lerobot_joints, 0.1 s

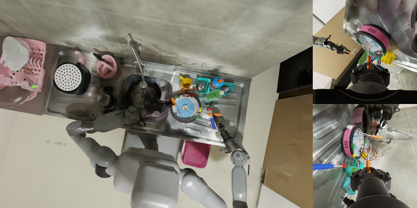R joints 36 -33 -100 111 -49 31 23, 371 -357 182, 77 57 -29, 15 29 95, 18. L joints 36 -40 31 -118 101 -10 2, 400 -81 167, 41 -87 -26, 65 48 -59, 18. Camera 263 3 1490, 8 2 -100, 20 -98 0
{"right_j1.pos": 36.0, "right_j2.pos": -32.6, "right_j3.pos": -99.6, "right_j4.pos": 110.9, "right_j5.pos": -49.4, "right_j6.pos": 31.2, "right_j7.pos": 23.2, "right_grip.pos": 20, "left_j1.pos": 35.8, "left_j2.pos": -40.1, "left_j3.pos": 31.5, "left_j4.pos": -118.0, "left_j5.pos": 101.5, "left_j6.pos": -10.3, "left_j7.pos": 2.1, "left_grip.pos": 20}

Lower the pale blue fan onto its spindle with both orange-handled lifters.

{"right_j1.pos": 31.6, "right_j2.pos": -36.4, "right_j3.pos": -97.9, "right_j4.pos": 115.2, "right_j5.pos": -30.7, "right_j6.pos": 28.6, "right_j7.pos": 9.5, "right_grip.pos": 0, "left_j1.pos": 35.8, "left_j2.pos": -40.1, "left_j3.pos": 31.5, "left_j4.pos": -118.0, "left_j5.pos": 101.5, "left_j6.pos": -10.3, "left_j7.pos": 2.1, "left_grip.pos": 5}
